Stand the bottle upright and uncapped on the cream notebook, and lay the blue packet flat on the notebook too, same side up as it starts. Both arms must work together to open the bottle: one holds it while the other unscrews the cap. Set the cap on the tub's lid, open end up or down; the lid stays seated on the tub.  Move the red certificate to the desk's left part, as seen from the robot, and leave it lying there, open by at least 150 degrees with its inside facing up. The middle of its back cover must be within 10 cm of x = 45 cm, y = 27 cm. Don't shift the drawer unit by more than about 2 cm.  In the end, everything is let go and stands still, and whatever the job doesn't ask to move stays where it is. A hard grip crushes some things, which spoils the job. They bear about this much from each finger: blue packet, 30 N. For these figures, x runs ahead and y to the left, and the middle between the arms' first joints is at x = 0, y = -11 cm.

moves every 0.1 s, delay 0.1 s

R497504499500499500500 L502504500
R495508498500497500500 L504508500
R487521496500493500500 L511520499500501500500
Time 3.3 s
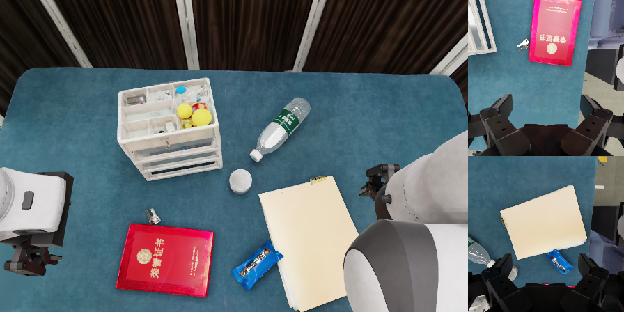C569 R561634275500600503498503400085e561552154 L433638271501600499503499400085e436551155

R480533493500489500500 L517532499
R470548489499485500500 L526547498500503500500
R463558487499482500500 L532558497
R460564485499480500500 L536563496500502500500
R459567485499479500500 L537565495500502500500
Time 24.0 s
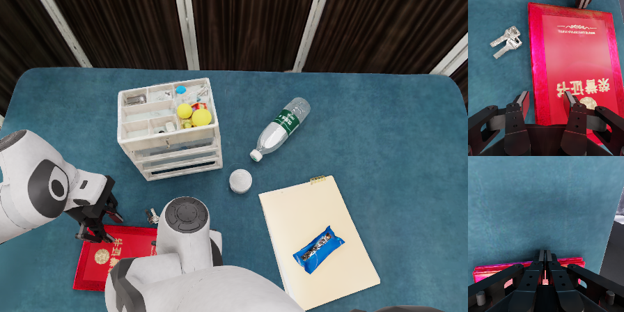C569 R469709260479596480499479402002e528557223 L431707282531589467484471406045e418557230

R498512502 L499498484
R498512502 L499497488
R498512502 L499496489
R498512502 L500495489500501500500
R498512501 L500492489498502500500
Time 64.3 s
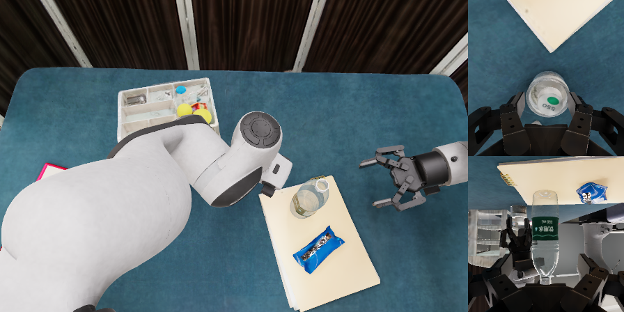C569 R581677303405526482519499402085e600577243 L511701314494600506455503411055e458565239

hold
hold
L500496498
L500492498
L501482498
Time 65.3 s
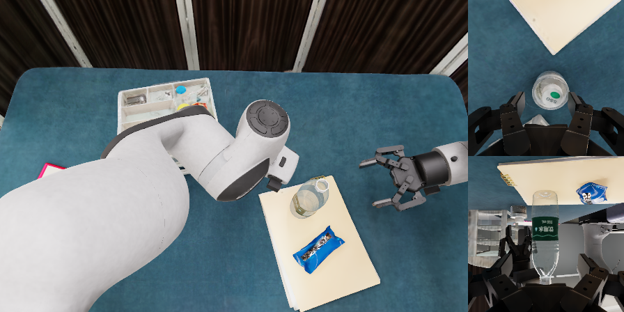C569 R581677303405526482519499402085e600577243 L513692314494600505457502410055e457562236

L496443492501503500500
L495456492501504500500
L495474493500504500500
L494488493499503500500
L494496493499503500500
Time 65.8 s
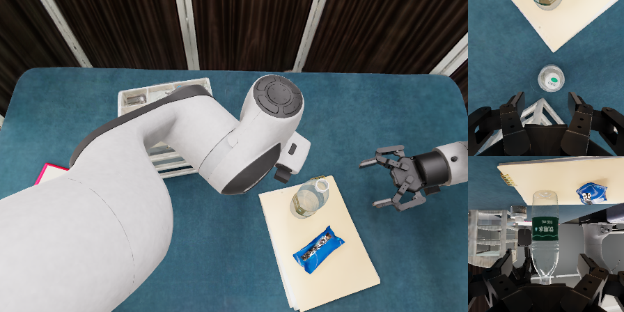C569 R581677303405526482519500402085e600577243 L514674314493600507457503410055e454556227

L494498494
L495498494499503500500
L495498495499503500500
L495498495
L496497496
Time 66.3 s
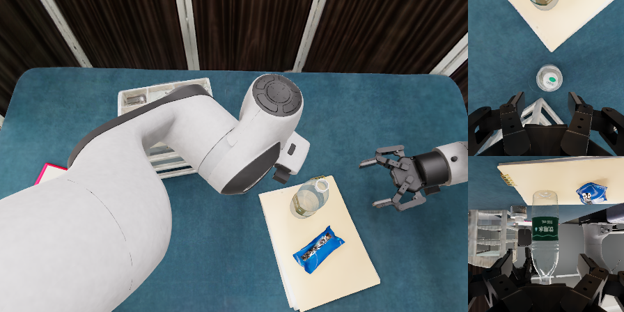C569 R581677303405526482519500402085e600577243 L514674313493600505455502411055e454555227

L497497497
L498497498
L499498499
hold
hold
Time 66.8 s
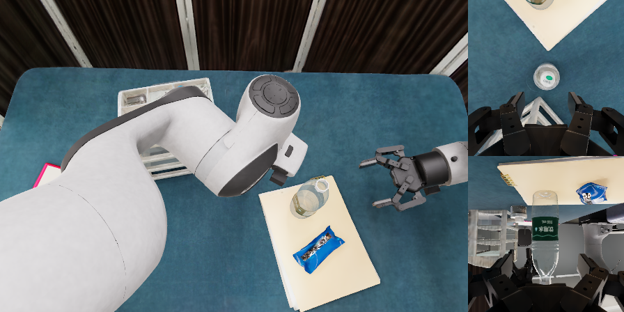C569 R581677303405526482519500402085e600577243 L513673312493600505454502411055e453554225

hold
L501501501
L501501501
L501501501
L501501501
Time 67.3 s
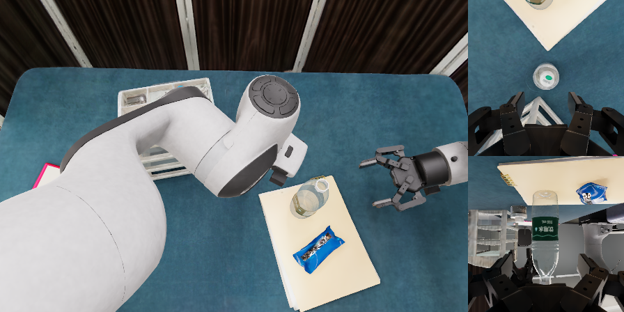C569 R581677303405526482519500402085e600577243 L513673312493600505454502411055e453554225

L501501501
L501501501
L501501501
L501501501
L501501501
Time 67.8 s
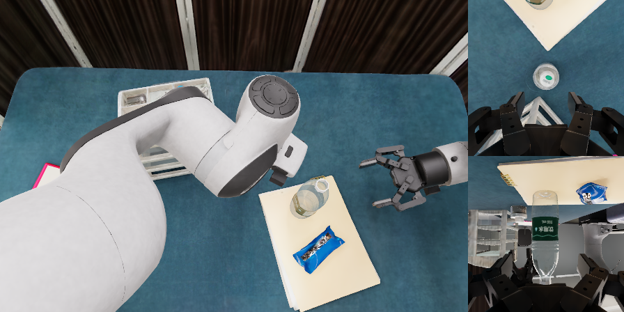C569 R581677303405526482519500402085e600577243 L513673312493600505454502411055e453554225

L501501501
L501501501
L501501501
L501501501
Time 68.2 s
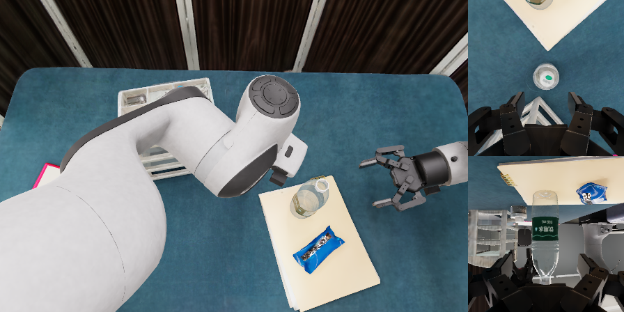C569 R581677303405526482519500402085e600577243 L513673312493600505454502411055e453554225

L501501501
L501501501
L501501501
done
